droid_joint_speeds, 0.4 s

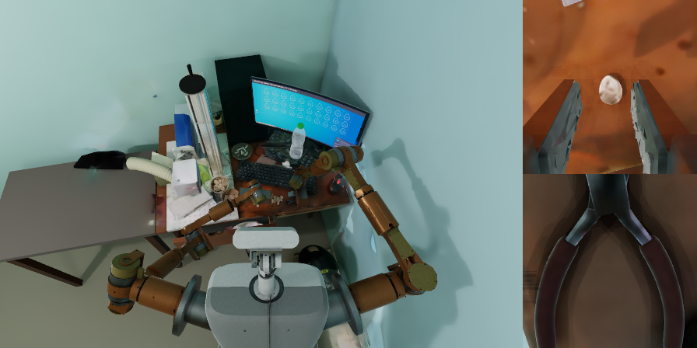R joints 31 97 -64 -70 -38 -32 142, 522 -169 21, 0 -1 -100, 99 12 0, 76. L joints 15 101 -47 -70 -23 102 -56, 500 43 41, 18 -2 -98, -14 -99 0, 20. Camera -165 -5 1384, 53 2 -85, -1 -100 -2

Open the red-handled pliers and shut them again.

[-0.03, -0.01, 0.04, 0.02, -0.07, -0.02, 0.03, 0.53, 0.00, 0.00, 0.00, 0.00, 0.00, 0.00, 0.00, 0.76]
